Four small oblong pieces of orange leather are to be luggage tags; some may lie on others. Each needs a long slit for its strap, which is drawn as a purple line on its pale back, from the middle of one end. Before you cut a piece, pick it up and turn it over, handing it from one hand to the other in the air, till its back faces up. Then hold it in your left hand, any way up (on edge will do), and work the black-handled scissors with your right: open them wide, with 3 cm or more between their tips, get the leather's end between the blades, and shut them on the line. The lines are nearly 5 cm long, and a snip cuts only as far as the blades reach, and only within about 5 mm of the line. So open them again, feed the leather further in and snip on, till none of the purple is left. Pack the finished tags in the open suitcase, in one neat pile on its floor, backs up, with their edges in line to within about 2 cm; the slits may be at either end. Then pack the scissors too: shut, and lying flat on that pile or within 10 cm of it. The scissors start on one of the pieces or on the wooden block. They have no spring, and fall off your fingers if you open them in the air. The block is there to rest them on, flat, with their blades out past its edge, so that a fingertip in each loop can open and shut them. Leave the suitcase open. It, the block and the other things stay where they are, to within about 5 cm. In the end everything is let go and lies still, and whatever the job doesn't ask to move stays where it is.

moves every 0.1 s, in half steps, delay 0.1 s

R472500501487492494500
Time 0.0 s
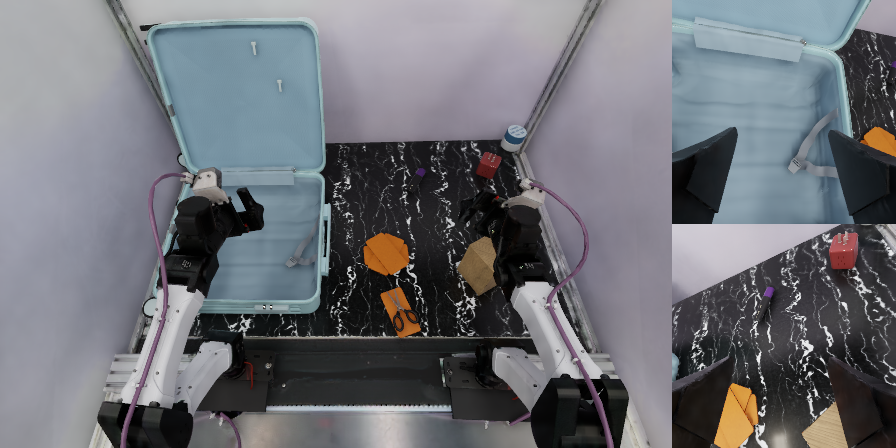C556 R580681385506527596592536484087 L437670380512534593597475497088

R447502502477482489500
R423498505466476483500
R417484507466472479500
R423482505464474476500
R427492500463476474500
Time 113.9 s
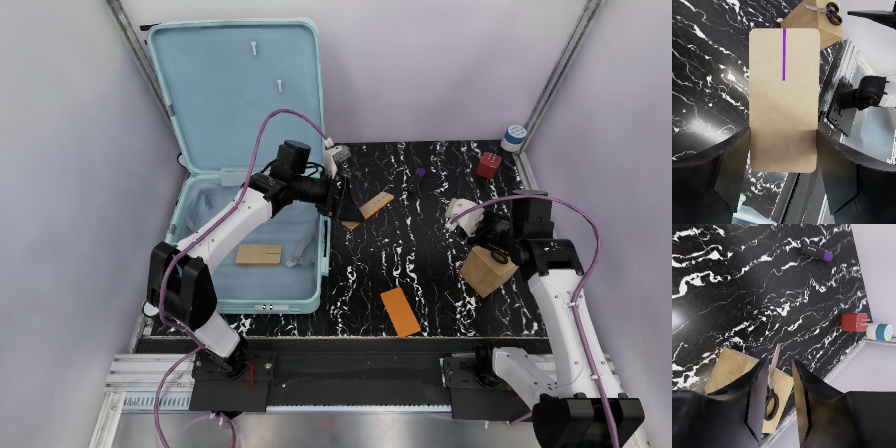C556 R570678368463565567541447574022 L505674377589544512538443427062

R564532470443534507500 L489520493534522540490
R561532469445534506500 L488516496536522539490
R558534469445534506500 L488516496536522539490
R555536468446534508500 L488514496536520539490
R548534468449532506500 L488514496532520537490
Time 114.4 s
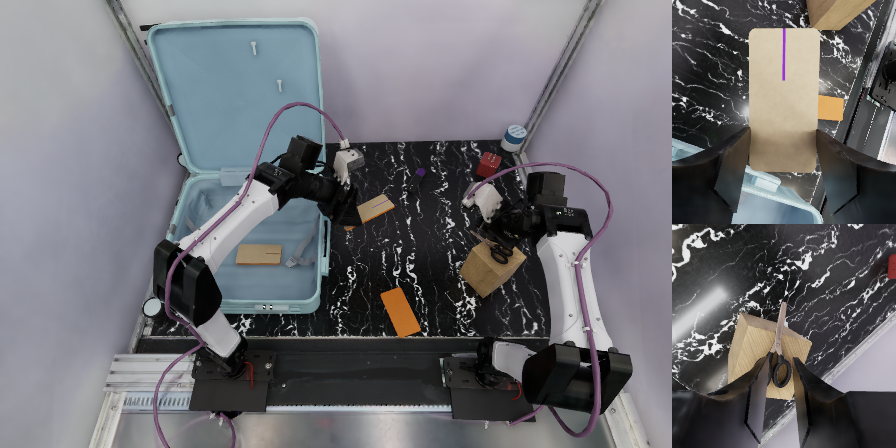C556 R582684367473581552559471576022 L504676377580559513537469412062

R538528470458526505500 L488512496526516531490
R524524471467518504500 L488510496520512525490
R518520472474514504500 L491508496515510521490
R514518477479512504500 L495506496512508516490
R511516479480510503500 L499502494511508514490
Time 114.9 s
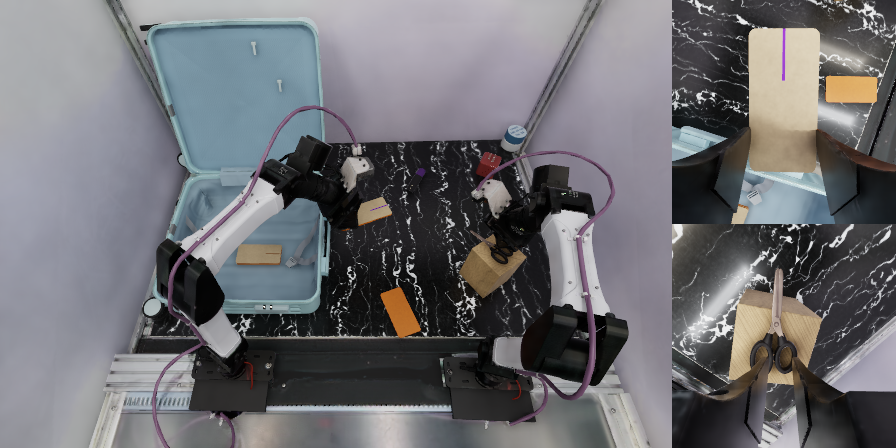C556 R589690366478589539568485571022 L503677378572567517533489406062

R509518480480510503500 L499500494507506512490
R509518480482510504500 L500500493507506512490
R509518480482510504500 L501498494506506510490
R508518479483508503500 L501498494506506510490
R505514481485506502500 L502500492503504508490
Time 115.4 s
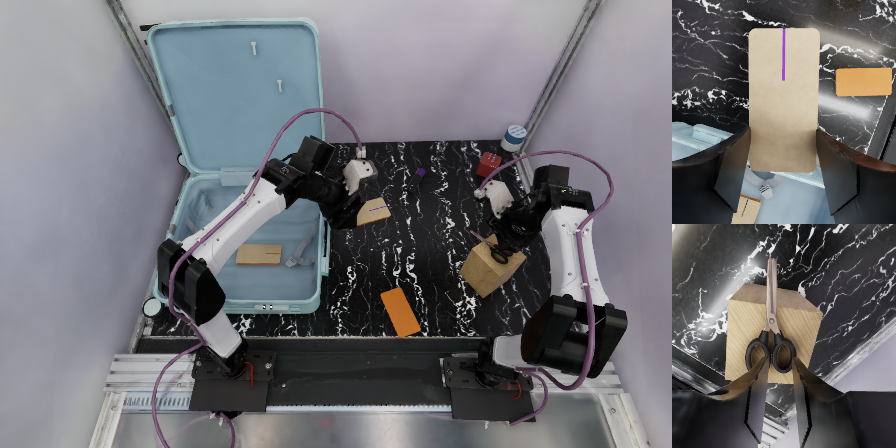C556 R591693365480591536572489569022 L502678378569570519530496405062

R502510480486504504500 L502500492501504506490
R500510481488504503500 L503498489
R499510479488504503500 L503498489
R499508479488504503500 L504498491
R497508480488502503500 L501498494
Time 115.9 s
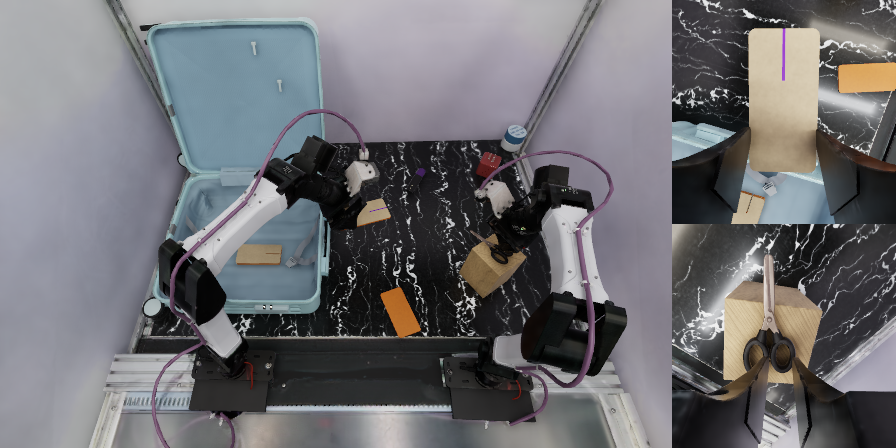C556 R592693365480592535572489568022 L502678378567572519529498404062

R497508480489502505500
R498506485490502504500
R499502491
R498498497
hold
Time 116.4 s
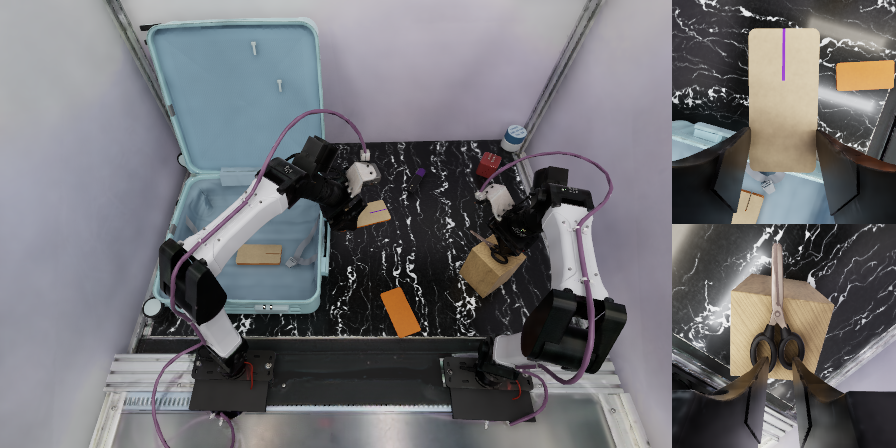C556 R592695363479593530574494568022 L502678377567572518528498404062

R499496503
R500496504
R500494504
R500496504
R500496504
R500496504
R500496504
R500496504
R499498503
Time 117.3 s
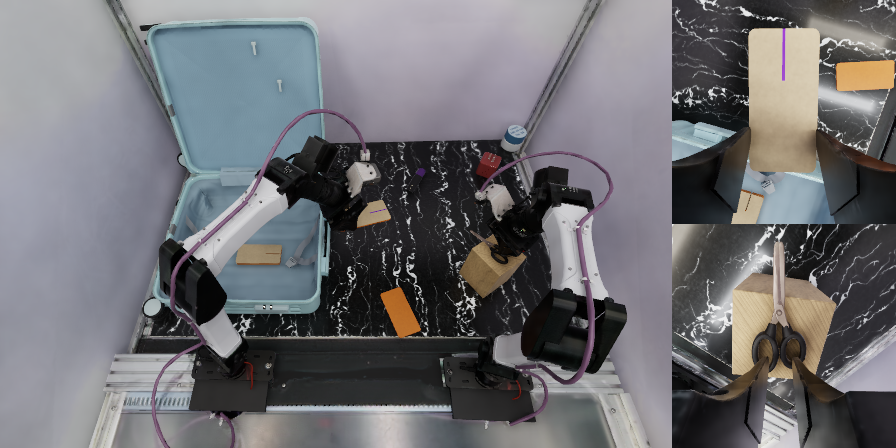C556 R592694362479593530574495567022 L502678377567572518528498404062

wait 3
R497504502498500501500
R495510503494500501500
R495510503
R495514503492502503500
R497516502492502503500
R497518502492500503500
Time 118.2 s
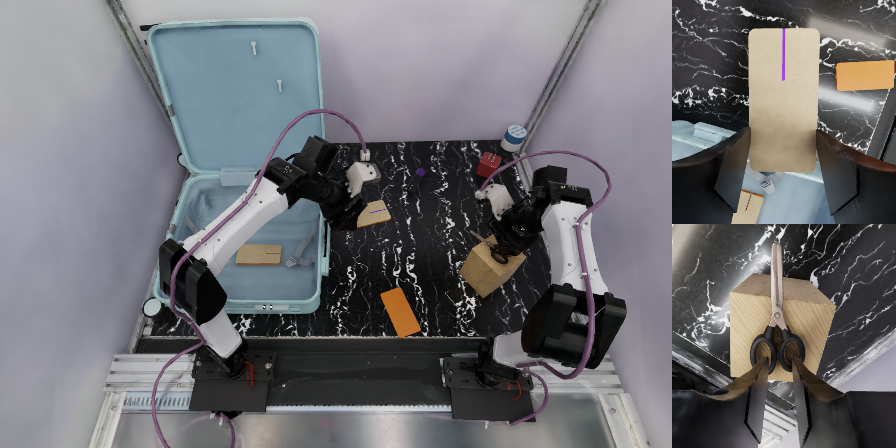C556 R592696363479594528574497567022 L502678377567572518528498404062

R497520502492500503500
R497522502492498503500
R497522502490498504500
R497522502489498502500
R497524502489498502500
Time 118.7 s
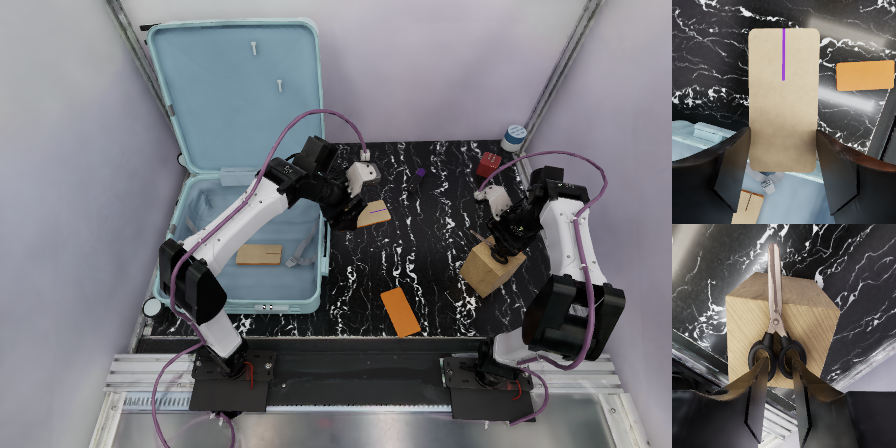C556 R592699363477594524575501566022 L502678377567572518528498404062

R497522499489498502500
R497528499489498502500
R500500500500500500500
hold
hold
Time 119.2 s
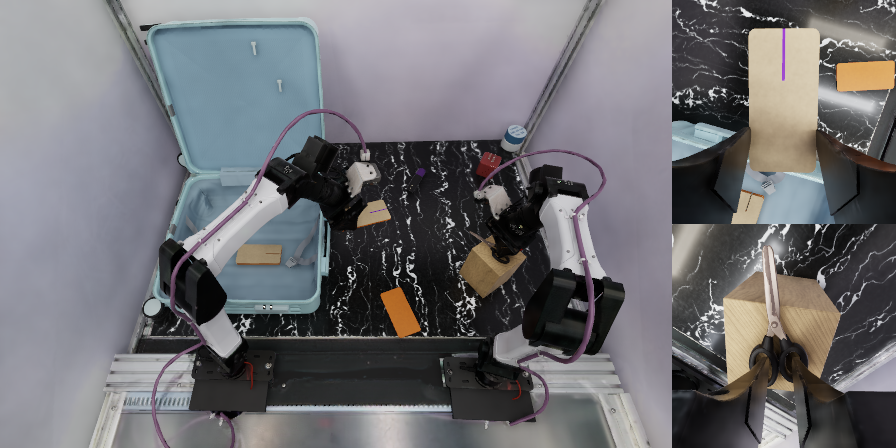C556 R592699364477595522575503566022 L502677377567572518528498404062

hold
R498502501500500500478
R498502501500500500478
R500502500500500500486
R499502498500500500486
R499502498500500500486
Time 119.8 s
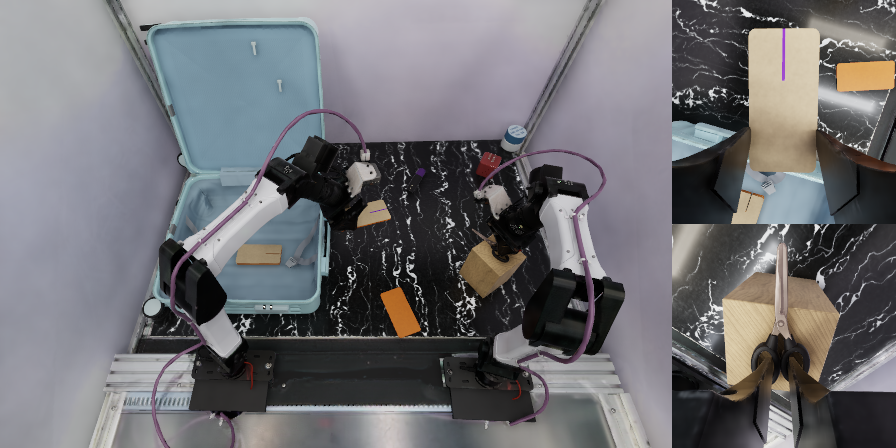C556 R592699364477595522575503566015 L502677377567572518528498404062

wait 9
R496494500500494500490 L517508513514508496490
R492484503500488500490 L535516526528514492490
R485484509500480500490 L550526535540522489490
R475486516500474500490 L557536535546528490490
R470486523502470499490 L562528539552530489490
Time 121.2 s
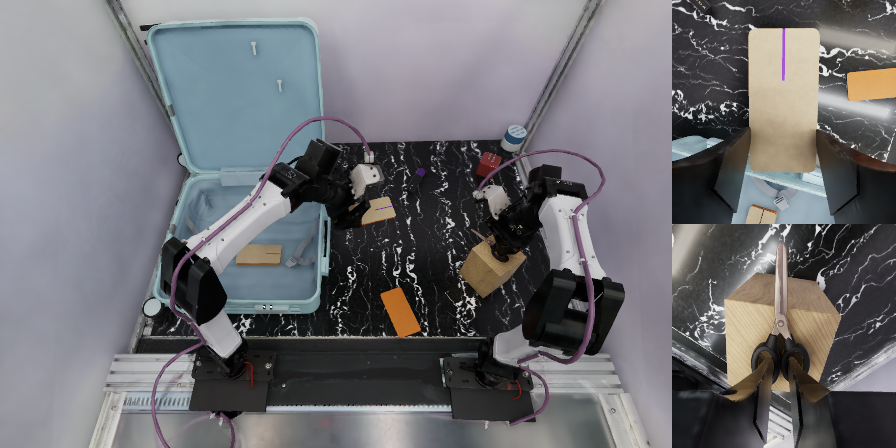C556 R591699364477595522574502567015 L505679380570568521525505403062

R470490528500470500490 L563520545557530486490
R480502522500478500490 L565522547557530486490
R489510516501484502490 L565526547557530486490
R495504510501490502490 L566524546557530486490
R496498509501492502490 L569522542556532484490
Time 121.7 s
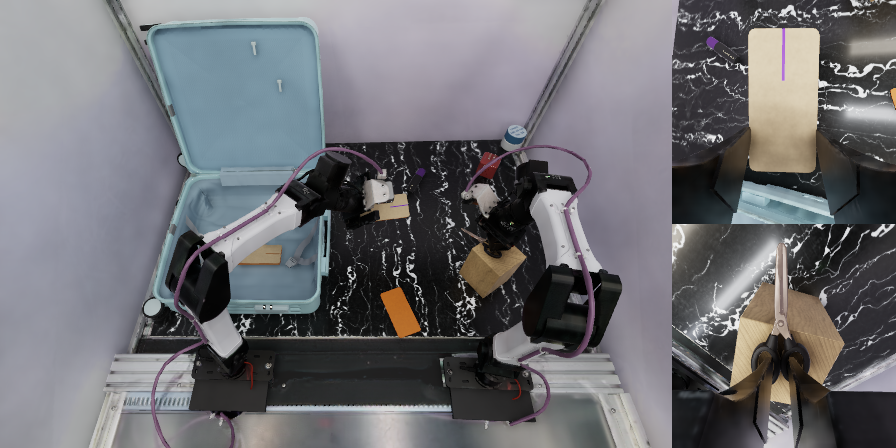C556 R587699366475595520565502576015 L516685388578556527508534406062

R496498509501494502535 L569518539558532483490
R496498509501494502535 L570516537558534483490
R495498508499494503532 L568514533558534483490
R497500507499494503500 L567514532558534483490
R495500508499494503500 L566514530558534483490
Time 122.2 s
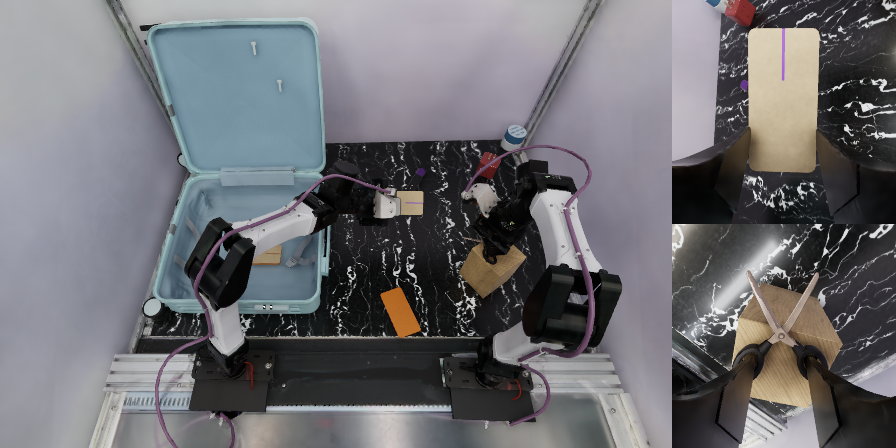C556 R587699367475595520565501576049 L526691396586543528498558418062

R497498507499494503500 L564514526558534483490
R497498507 L562514520558532483490
R496498505 L562510516558532483490
R496498505 L560502505559532482490
R498498504 L561496495560532479490
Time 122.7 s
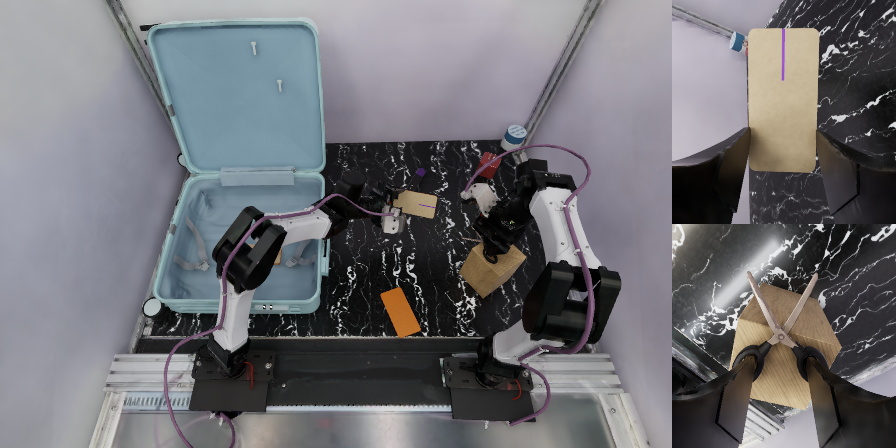C556 R587699367474595518563502578049 L538699402594528521489581442062

R498498504 L563492477562534478490
L566492462562534478490
L570486450551526483490
L568480446538518486490
L561472450526512489490
